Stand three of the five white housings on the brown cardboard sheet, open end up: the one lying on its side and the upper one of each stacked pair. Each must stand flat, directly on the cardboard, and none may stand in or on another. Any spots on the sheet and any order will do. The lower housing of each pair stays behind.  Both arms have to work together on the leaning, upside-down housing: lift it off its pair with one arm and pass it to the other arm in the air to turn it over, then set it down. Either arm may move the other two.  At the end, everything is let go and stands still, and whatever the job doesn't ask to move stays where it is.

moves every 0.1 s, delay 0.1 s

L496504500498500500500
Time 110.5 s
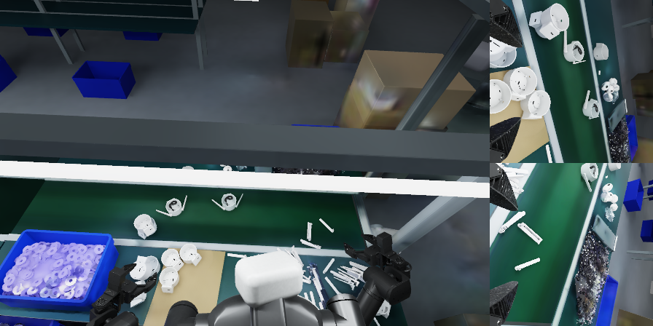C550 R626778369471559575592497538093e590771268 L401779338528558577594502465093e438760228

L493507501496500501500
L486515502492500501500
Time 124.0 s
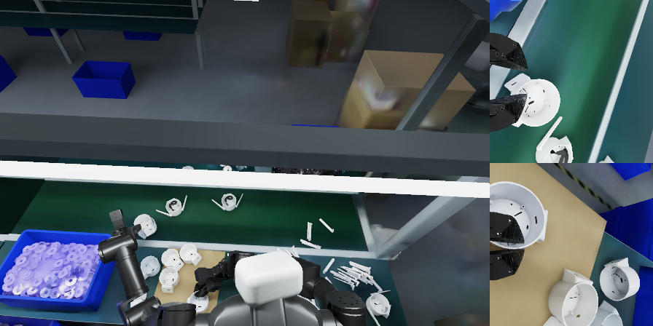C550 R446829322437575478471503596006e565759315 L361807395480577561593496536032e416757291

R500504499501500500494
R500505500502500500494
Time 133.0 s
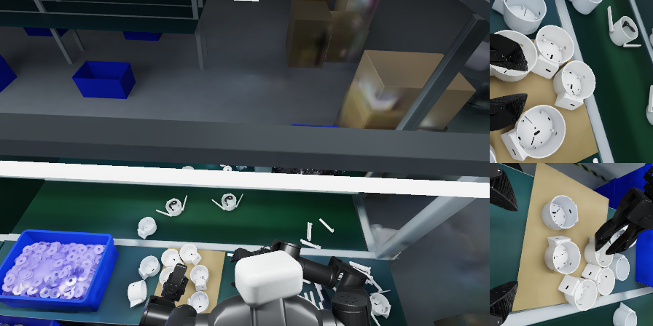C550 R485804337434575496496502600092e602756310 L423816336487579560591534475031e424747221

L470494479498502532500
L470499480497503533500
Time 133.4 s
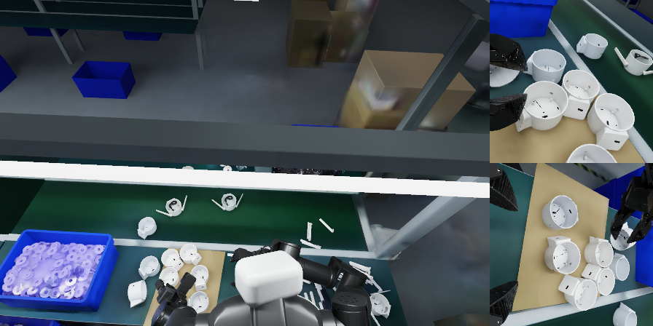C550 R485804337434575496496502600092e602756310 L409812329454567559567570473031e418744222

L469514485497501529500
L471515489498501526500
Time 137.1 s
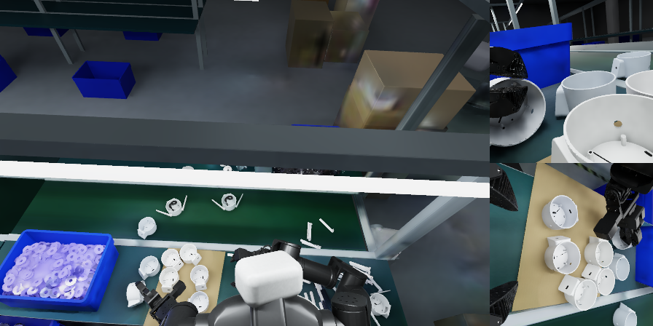C550 R485804337434575496496502600092e602756310 L376823331424534556519593468010e418754235

L502466500504499497491
L505469496506497492491
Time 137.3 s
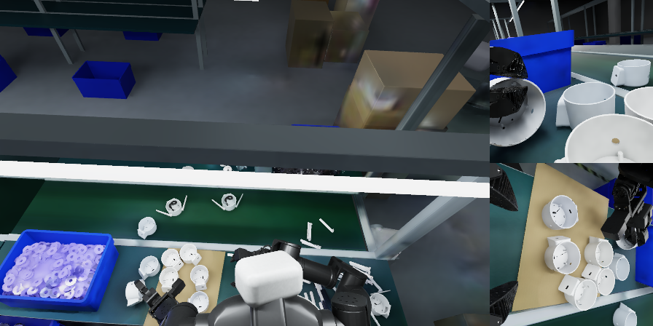C550 R485804337434575496496502600092e602756310 L376817331425535556521593470010e417752233

L507473493508496488491
L510482488511494483491e526492465
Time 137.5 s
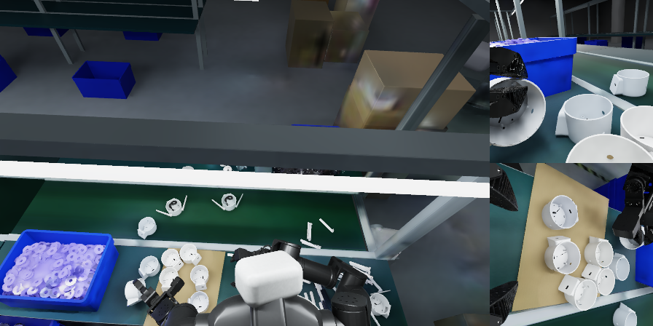C550 R485804337434575496496502600092e602756310 L378812330426538556529592474009e417749229

L512490484512492480491e538493461
L513500477514489476491
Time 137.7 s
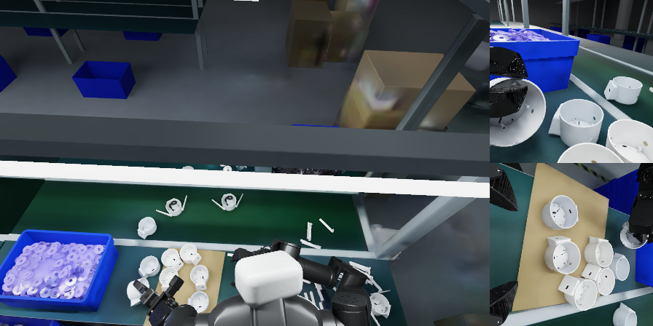C550 R485804337434575496496502600092e602756310 L382810327431545556546588486009e425747220

L515505477516488474491
L512508473516487473491
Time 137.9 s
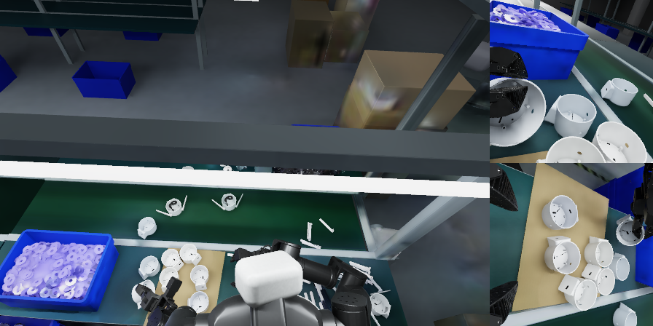C550 R485804337434575496496502600092e602756310 L386811325435551557560580496009e433746214

L512509474516488473491e537477471
L510508473515488475491e528475476
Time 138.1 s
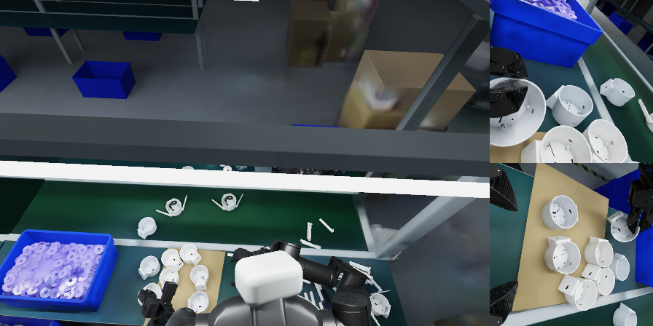C550 R485804337434575496496502600092e602756310 L390814321442557559575565511009e442742208

L510508474514489476491
L511513475513489476492
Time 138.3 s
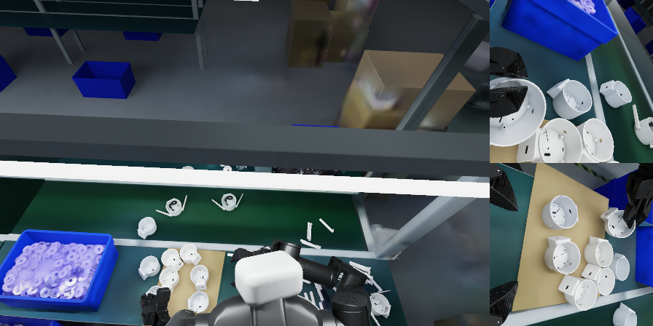C550 R485804337434575496496502600092e602756310 L394816317449560562585547524009e448738204

L509516476512489477492e510482489
L507518481511491481492e498486493
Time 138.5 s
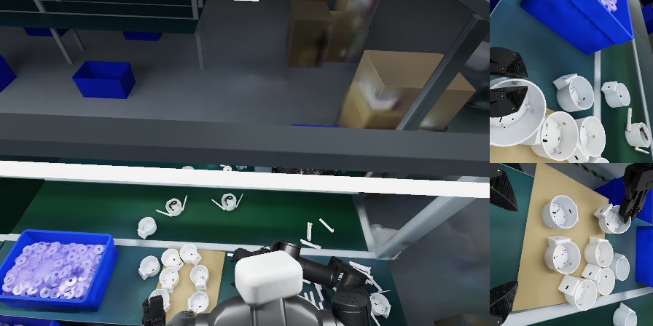C550 R485804337434575496496502600092e602756310 L397818313456562565590527535009e453734201

L505520485509494484492
L506520490506495487492
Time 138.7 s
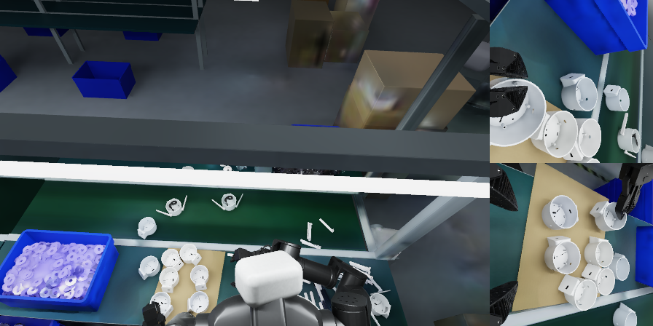C550 R485804337434575496496502600092e602756310 L400823309462562569590508543009e453732200

L502518492505495490492e491501501
L501513498504497493492e483499502
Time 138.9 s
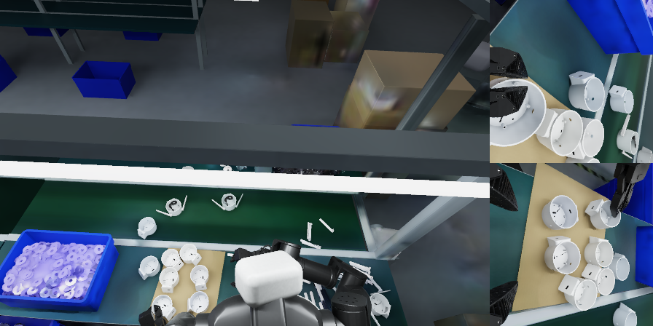C550 R485804337434575496496502600092e602756310 L400826307463562569589501546009e453732200

L501513498501500497492
L501506500
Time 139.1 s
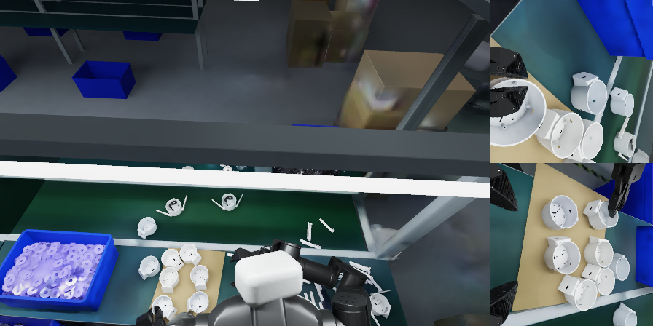C550 R485804337434575496496502600092e602756310 L400829307465562570588496547009e450732201

L501501501e493499500
L501499502e493498500
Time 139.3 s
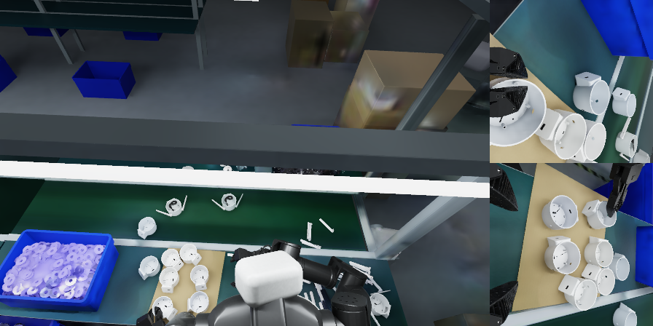C550 R485804337434575496496502600092e602756310 L400830307465562570588496547009e449732201

hold
hold
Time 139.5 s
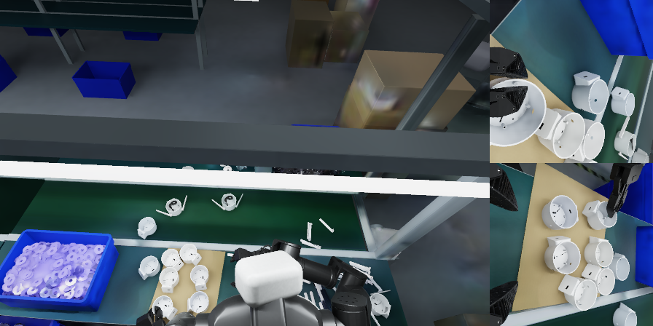C550 R485804337434575496496502600092e602756310 L400830307465562570588496547009e448732201

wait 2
L500501501499500498492
L500502501497500496492
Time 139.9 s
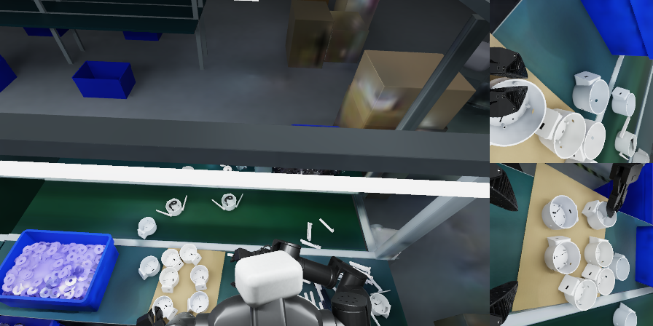C550 R485804337434575496496502600092e602756310 L401830307466563570588495547009e448732201

L498502502497500496492e472492502
L498503502497500496492e466489503
